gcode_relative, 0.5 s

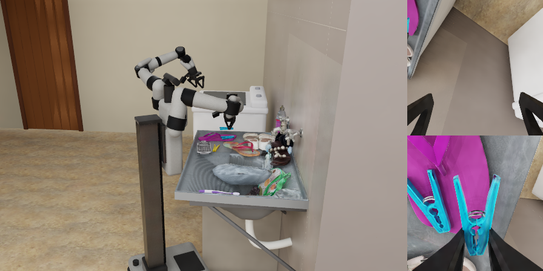R 445 94 65, 4 10 -99, 34 93 10, 23. L 340 339 288, 38 -8 -92, -11 99 -13, 89. Base. Camera -534 -1819 792, 36 87 -34, 92 -39 0

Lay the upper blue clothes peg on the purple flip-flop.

T1 G91 G1 X0.4 Y-1.4 Z-12.6 A0.2 B-0.3 C-0.2 S12.8
